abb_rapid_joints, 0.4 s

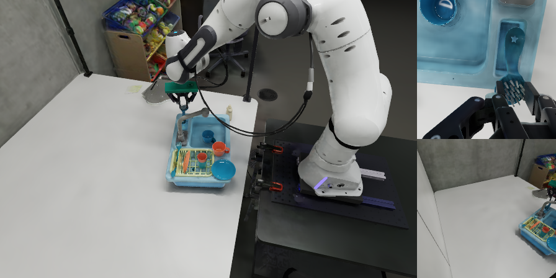R joints -20 38 -2 -104 4 139 51, 599 -239 176, -2 3 -100, 97 26 -1, 30. Camera 300 543 908, 14 -63 -76, -98 -22 0
MoveAbsJ [-19.8,38.1,-2.4,-103.5,3.6,139.5,50.7], vmax, fine, tool0;
g_MoveTo 29.8;

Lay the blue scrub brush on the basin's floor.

MoveAbsJ [-23.4,33.1,-0.3,-109.8,7.6,139.6,50.6], vmax, fine, tool0;
g_MoveTo 0.0;
